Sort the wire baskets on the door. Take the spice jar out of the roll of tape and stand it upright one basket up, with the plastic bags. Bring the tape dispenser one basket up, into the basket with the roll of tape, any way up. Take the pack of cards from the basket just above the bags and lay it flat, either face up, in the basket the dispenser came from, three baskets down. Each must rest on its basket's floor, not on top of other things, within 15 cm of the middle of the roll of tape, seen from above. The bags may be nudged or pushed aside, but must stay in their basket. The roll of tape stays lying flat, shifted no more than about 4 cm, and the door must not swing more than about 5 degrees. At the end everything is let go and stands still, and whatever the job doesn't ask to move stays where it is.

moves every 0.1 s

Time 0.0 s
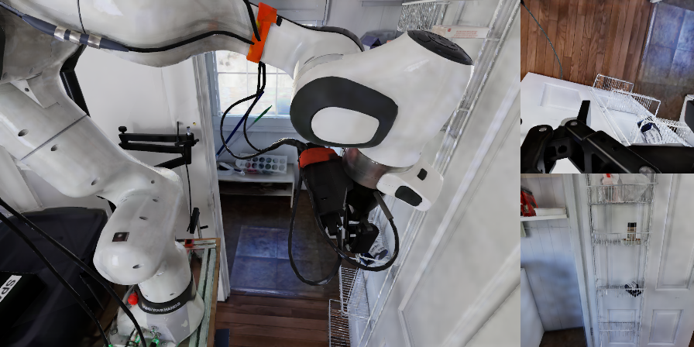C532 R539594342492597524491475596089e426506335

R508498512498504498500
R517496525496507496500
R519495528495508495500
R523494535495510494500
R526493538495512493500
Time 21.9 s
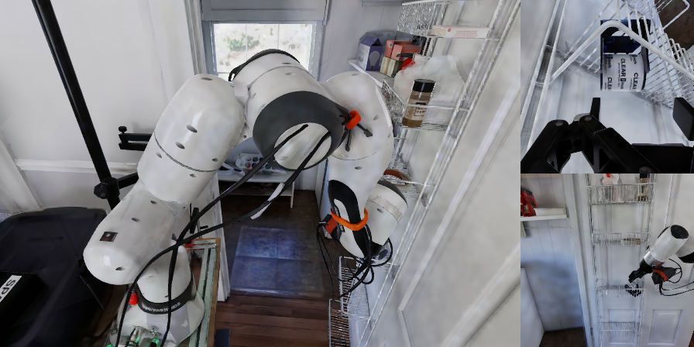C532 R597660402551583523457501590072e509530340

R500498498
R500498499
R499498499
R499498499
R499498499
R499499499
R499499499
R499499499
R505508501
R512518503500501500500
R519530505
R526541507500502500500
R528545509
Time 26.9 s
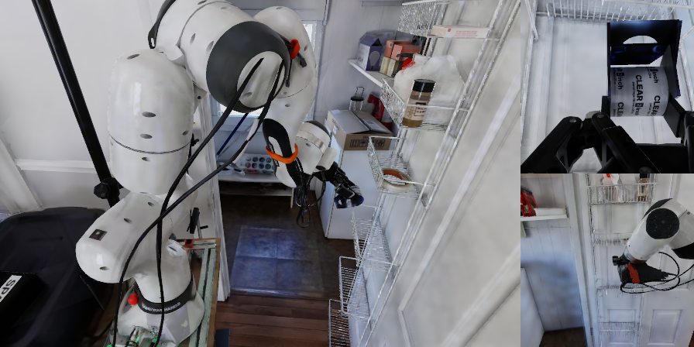C532 R582626422578562496507497600055e485512347

R493411513496510495490
R496410515496509493490
R497410516496508492490
R500411515496507490490
R502412514495506489490
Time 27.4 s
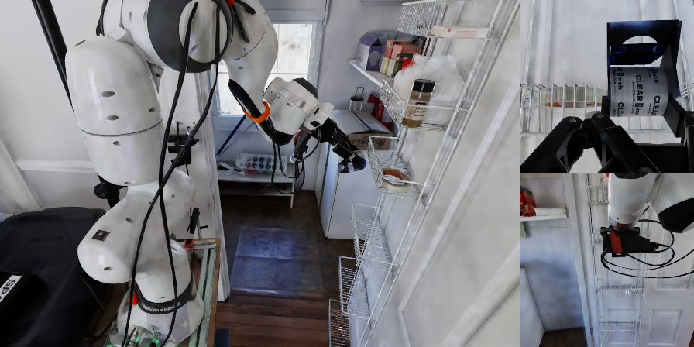C532 R581596430581557485520498598055e466506354

R512419510495505487490
R521426506494504485490
R531444500494502485490
R540458497494499485490
R539473498495498488490
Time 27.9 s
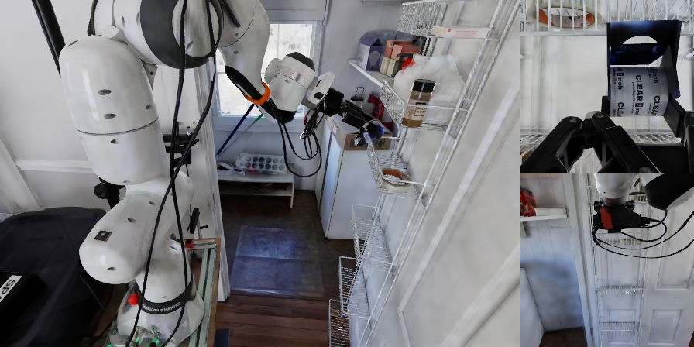C532 R589572431589539478524500597055e464506355

R544486496497498488490
R545493496498498489490
R537497498498498491490
R532503499500498495490
R526504501500498498490
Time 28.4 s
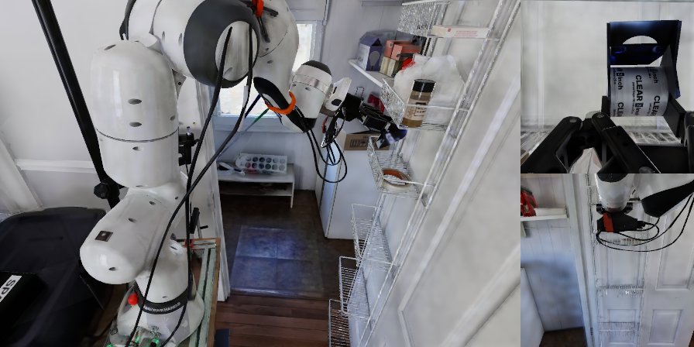C532 R603572428593530478523501597055e477509353

R520501502
R514503502501498501490
R508504503501498503490
R504504504501498504490
R502504504501497504490
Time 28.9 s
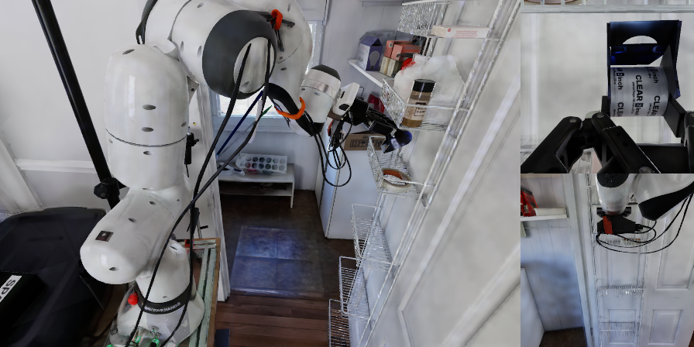C532 R607576428592533478523499597055e482511351

R501505503501497505490
R501505503500497506490
R502505502500497506490
R502503502500497505490
R502501502500497504490
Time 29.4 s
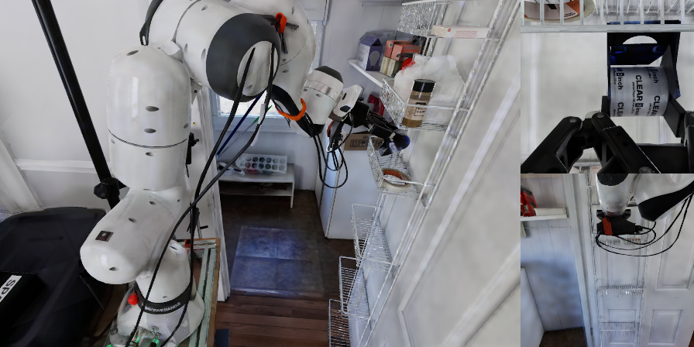C532 R607579428590538479523499597055e483511351

R502498502500497503490
R502497502500497502490
R502495501499497502490
R501495501499497501490
R501495500
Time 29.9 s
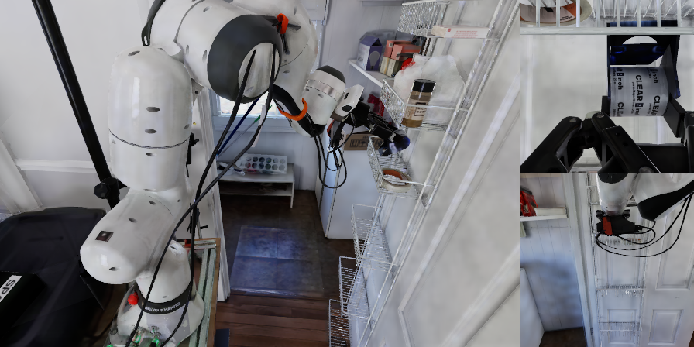C532 R608580429590540481521499598055e484511351

R500495499
R498496498
R497496498
R497497498
R497499498
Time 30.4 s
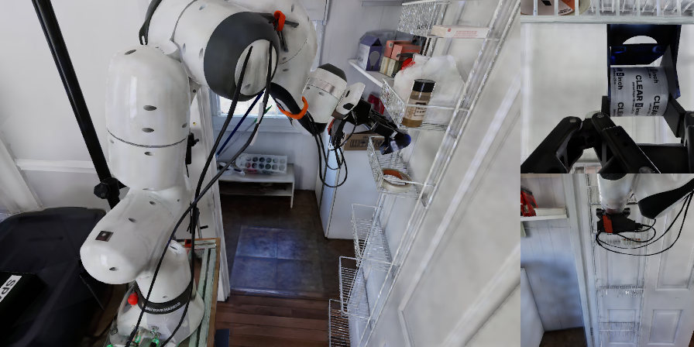C532 R608578429590540482520500598055e483511351

R498501498
R498503498
R498503498
R499502499
hold
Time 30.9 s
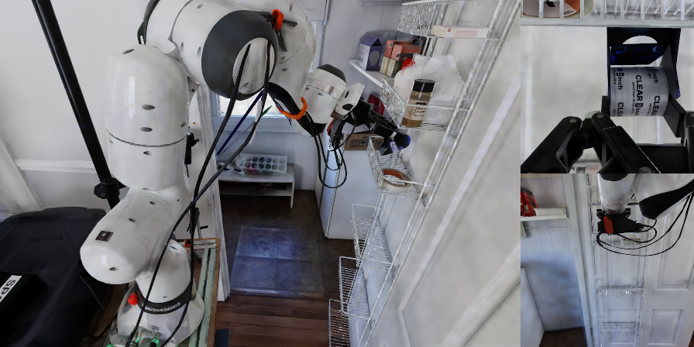C532 R608579429590539481520500598055e482511351

hold
hold
R502507501502501503490
R505514501502501507490
R507521502503501510490
R510525504503500512490
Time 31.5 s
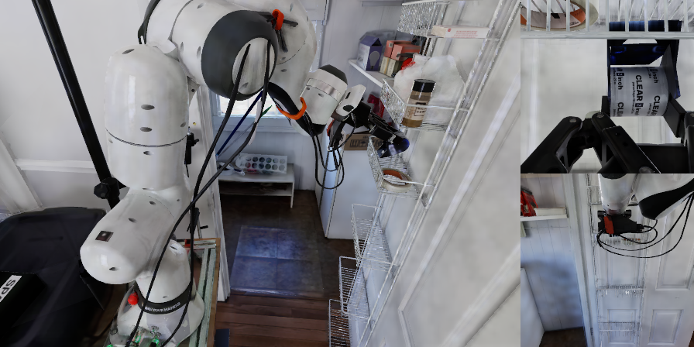C532 R607582427588544480522500598055e483511351

R511521506502499510490
R512521506502499510490
R512520506503499509490
R512519506503499509490
R511515506502499508490
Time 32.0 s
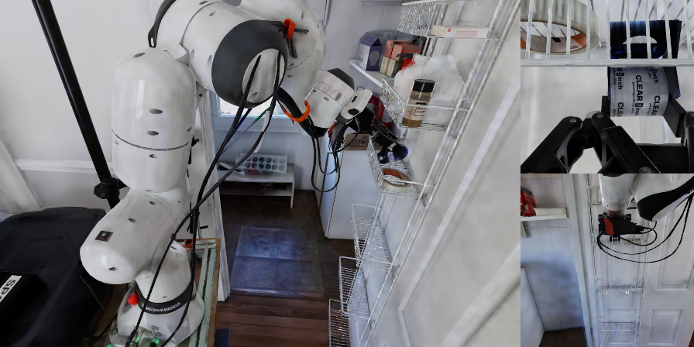C532 R609588427583552481522500597055e486512350

R510514506502499507490
R509514505502499507490
R509514505502499507490
R509515504501498507490
R509513504501498507490
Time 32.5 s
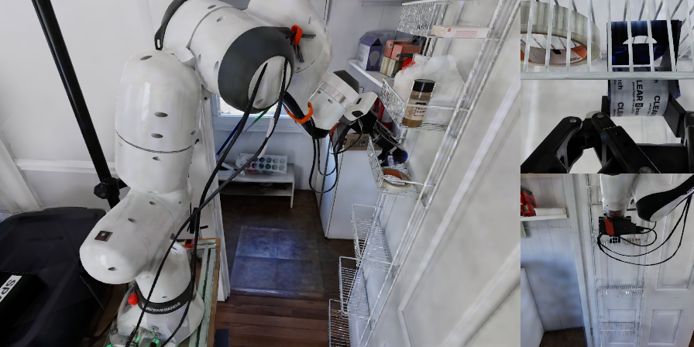C532 R609591427580557482522500598055e488514349

R508511505501499505490
R508509505501499504490
R507508506501499503519
R506507506501499503519
R506506506501499503519
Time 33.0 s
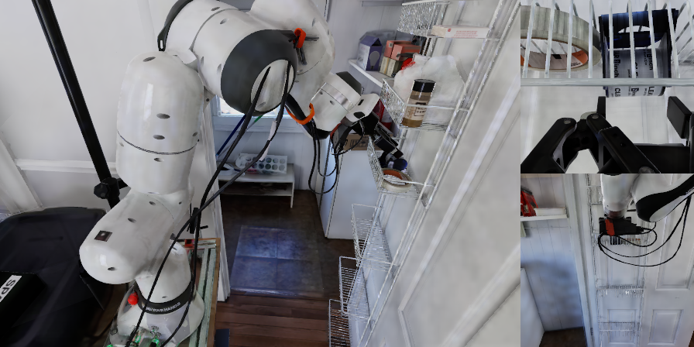C532 R610592426579559482522500598066e489514349

R506506506501499503512
R506506505
R506506505
R504505505
R502504504
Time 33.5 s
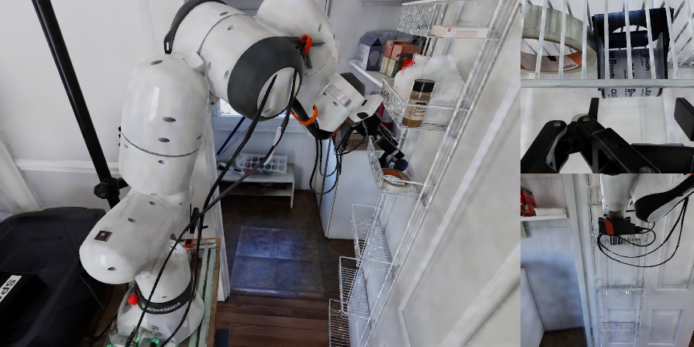C532 R612594427578561483521500598074e492515348

R500501503
R498499502
R498498501
R498498500
R498498499
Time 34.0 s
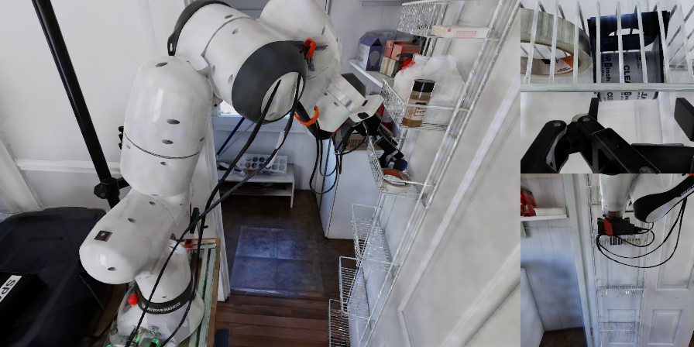C532 R612594428577562484521499598074e493516348

R499498498
R499498498
R499498497
R499498497
R499498497
R499498497
R499499497
R499499497
R499500498
R499501498
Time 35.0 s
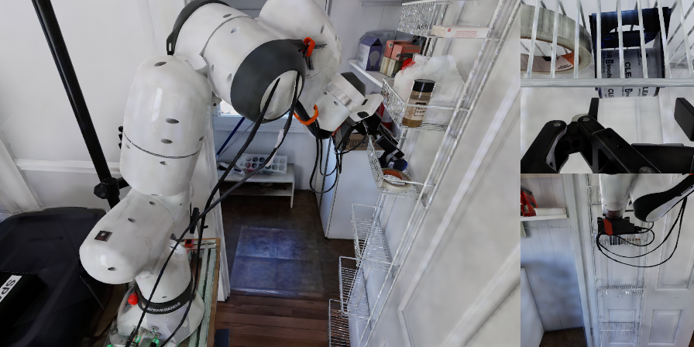C532 R612593428578561484521499598074e492516348

R499501499
R499502499
R499502499
R485490502
R471479506500499500500
R455464510
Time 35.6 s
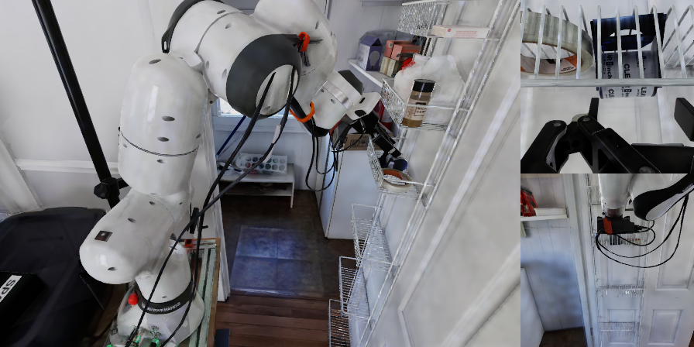C532 R608592429576562483522499598074e488514349

R443453512500499499500
R440444509501502499500
R442441506502504499500
R454435501505507500500
R466432499508510502500
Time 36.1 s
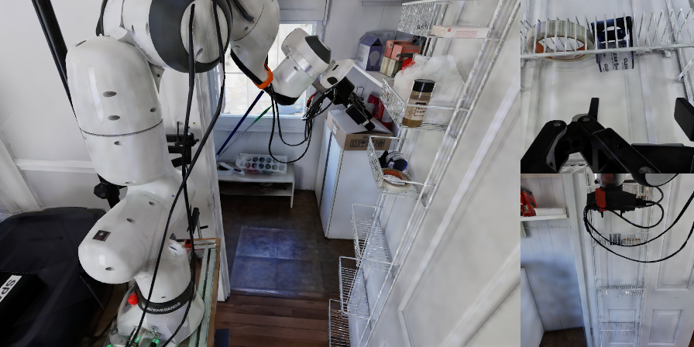C532 R586572434573566482529494596074e465506355

R479430494512511505500
R489430493515511508500
R498434491518508510493
R502440490520506512493
R505450489522502514489
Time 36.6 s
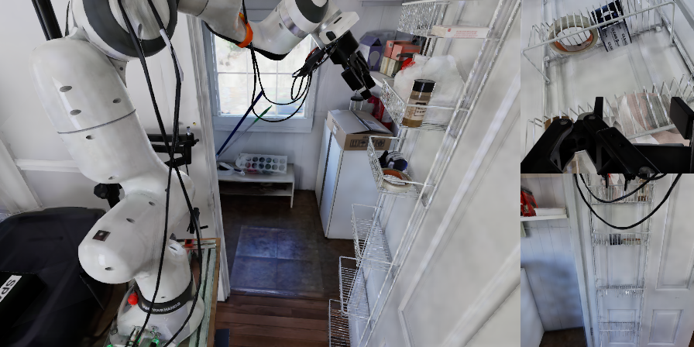C532 R580547431563576487544478587066e450504357

R505456490522499515495
R504462488522495515491
R503465486521493514495
R501467480521491510491
R500468475520490507500
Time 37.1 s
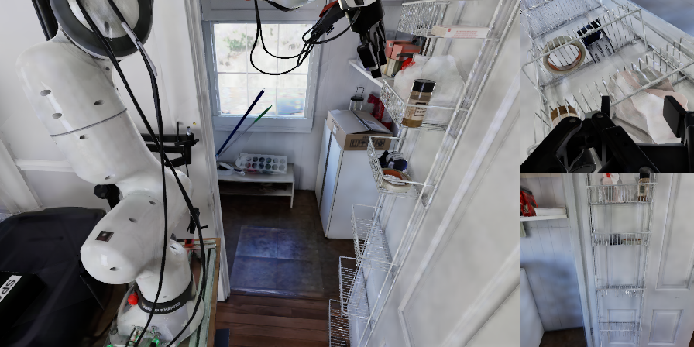C532 R580532424549586515545461580053e445504354

R497470467521491502494
R495474461522493498500
R493481457522496494500
R493487455521499491500
R494497465515501491500
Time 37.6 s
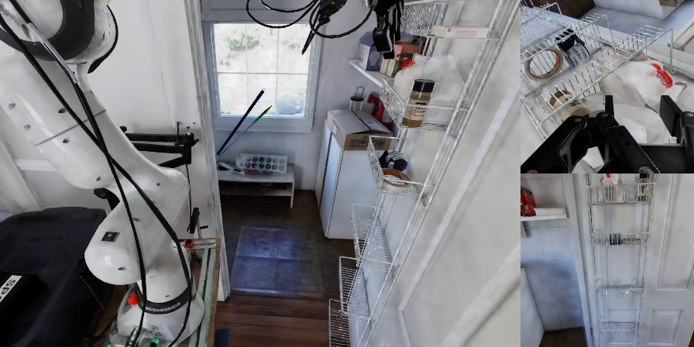C532 R577519412548577542539438569049e435504350

R494501465514502490500
R494501465515503489500
R496504471512502490500
R496503466513502489500
R495501464514502487500
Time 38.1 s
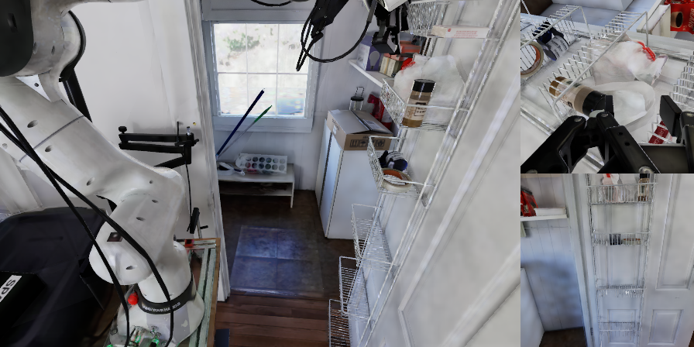C532 R574513398558558557531419551049e421507344

R497503471511502489500
R497502467512502489500
R497500466513502488500
R499502473510502490500
R505503472512501489500
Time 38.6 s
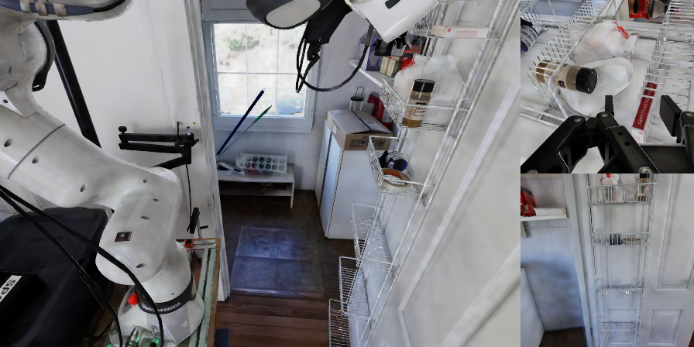C532 R571509384566536566519407532049e412511336

R511501473514501488500
R513504481510501491500
R520507484509500492500
R525507490508500493500
R528507492508500493500
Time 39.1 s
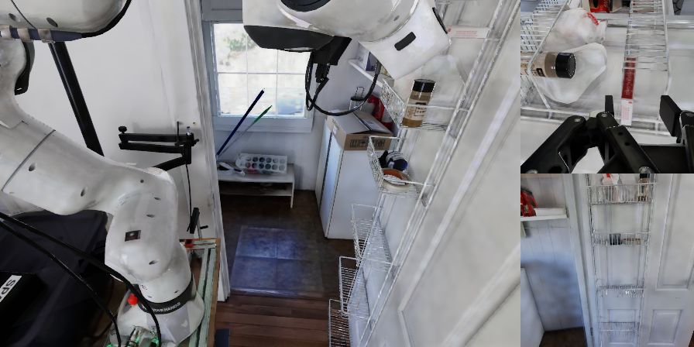C532 R573506376569514571507401512049e412512328

R527509495504501495500
R527510497502501496500
R526509500501501497500
R525507501501501497500
R525506501501501497500
